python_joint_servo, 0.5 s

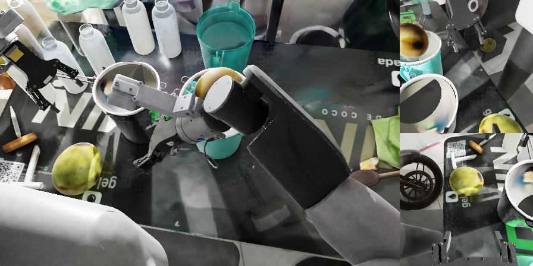R joints 32 47 -48 -124 21 54 54, 271 4 247, -6 65 -76, 100 -2 -9, 70. L joints -84 67 105 -86 -45 -14 -76, 348 209 248, -24 -68 -69, -95 32 1, 70. Camera 46 -194 864, 40 15 -90, 23 -97 -6
right.servo_j([0.551, 0.822, -0.830, -2.163, 0.368, 0.948, 0.946])
right.gripper.move(0.070)
left.servo_j([-1.459, 1.168, 1.830, -1.504, -0.777, -0.245, -1.332])
left.gripper.move(0.070)

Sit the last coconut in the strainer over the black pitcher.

right.servo_j([0.243, 0.514, -1.009, -2.051, 0.170, 0.809, 0.501])
right.gripper.move(0.069)
left.servo_j([-1.255, 1.401, 1.948, -1.497, -0.709, -0.567, -1.152])
